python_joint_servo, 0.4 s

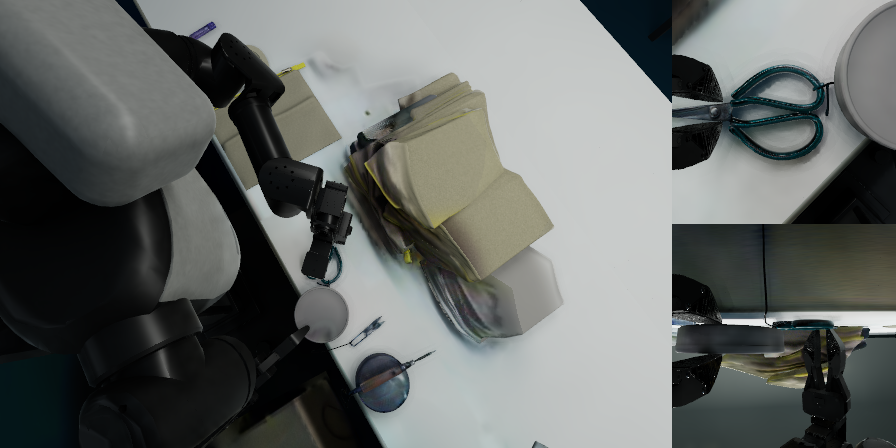R joints 60 -14 3 -87 86 -2 -68, 87 -247 31, 98 18 0, 0 0 100, 29. L joints -48 12 -94 -106 -44 50 -88, 250 -86 20, -6 -5 -100, -68 73 0, 19. Camera 184 -223 883, 11 18 -98, 86 -51 0
right.servo_j([1.039, -0.243, 0.059, -1.515, 1.498, -0.039, -1.181])
right.gripper.move(0.029)
left.servo_j([-0.835, 0.205, -1.640, -1.853, -0.769, 0.879, -1.537])
left.gripper.move(0.019)

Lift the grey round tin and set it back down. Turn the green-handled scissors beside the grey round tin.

right.servo_j([1.068, -0.289, 0.100, -1.559, 1.453, 0.012, -1.173])
right.gripper.move(0.000)
left.servo_j([-0.870, 0.210, -1.658, -1.873, -0.732, 0.902, -1.522])
left.gripper.move(0.000)
